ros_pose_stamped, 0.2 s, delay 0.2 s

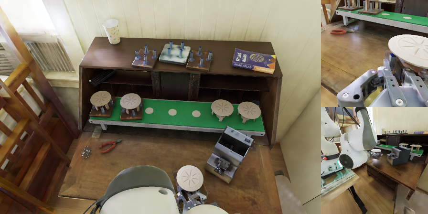R 258 -266 92, 91 33 -26, 34 -94 1, 17. Camera -18 -202 947, 64 -1 -77, -6 -100 -4
pose: {position: {x: 0.2579, y: -0.2664, z: 0.0923}, orientation: {x: -0.780, y: -0.142, z: -0.601, w: 0.102}}
gripper: {position: 0.0174}

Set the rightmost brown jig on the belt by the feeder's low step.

pose: {position: {x: 0.2264, y: -0.3134, z: 0.0641}, orientation: {x: -0.770, y: -0.137, z: -0.616, w: 0.088}}
gripper: {position: 0.0003}
